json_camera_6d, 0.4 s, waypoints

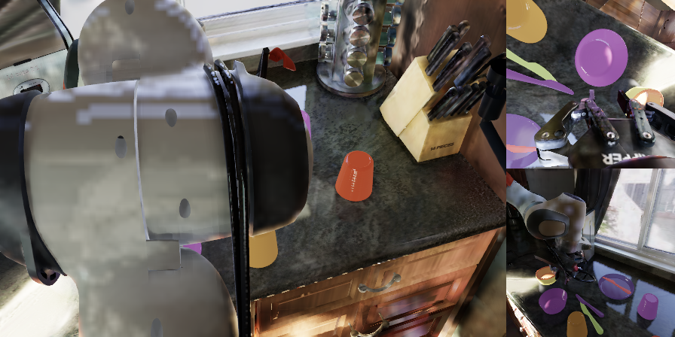R -169 60 974, -19 78 59, -78 25 -57, 44. Camera 860, 0 -69 -72
{"arm": {"position": [-0.169, 0.060, 0.974], "rotation": [0.596, 0.571, -0.564, -0.781, 0.248, -0.573], "gripper": 0.044}}

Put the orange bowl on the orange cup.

{"arm": {"position": [-0.263, 0.073, 0.959], "rotation": [0.141, 0.712, -0.688, -0.957, -0.079, -0.278], "gripper": 0.044}}
